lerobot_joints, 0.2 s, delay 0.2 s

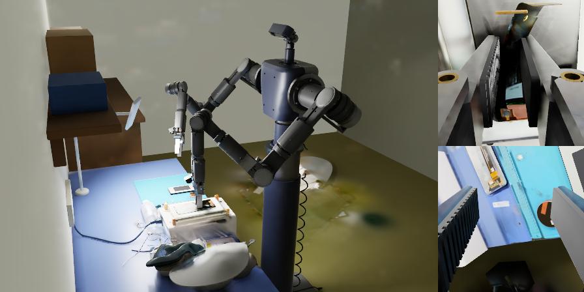R joints -55 70 74 -111 56 106 68, 488 -144 207, 24 51 -83, -37 -74 -56, 46. L joints -126 -100 119 -94 -13 130 -32, 511 251 139, -1 -2 -100, -9 -100 2, 14. Camera 944 1676 920, -32 -88 -34, -94 34 0
{"right_j1.pos": -55.1, "right_j2.pos": 70.5, "right_j3.pos": 74.1, "right_j4.pos": -110.9, "right_j5.pos": 56.2, "right_j6.pos": 105.6, "right_j7.pos": 68.0, "right_grip.pos": 62, "left_j1.pos": -126.0, "left_j2.pos": -100.1, "left_j3.pos": 118.5, "left_j4.pos": -94.4, "left_j5.pos": -13.5, "left_j6.pos": 129.7, "left_j7.pos": -32.2, "left_grip.pos": 18}

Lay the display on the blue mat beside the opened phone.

{"right_j1.pos": -60.8, "right_j2.pos": 79.4, "right_j3.pos": 69.7, "right_j4.pos": -106.0, "right_j5.pos": 54.1, "right_j6.pos": 87.6, "right_j7.pos": 56.1, "right_grip.pos": 46, "left_j1.pos": -124.4, "left_j2.pos": -95.5, "left_j3.pos": 109.5, "left_j4.pos": -99.9, "left_j5.pos": -24.2, "left_j6.pos": 126.8, "left_j7.pos": -30.6, "left_grip.pos": 0}
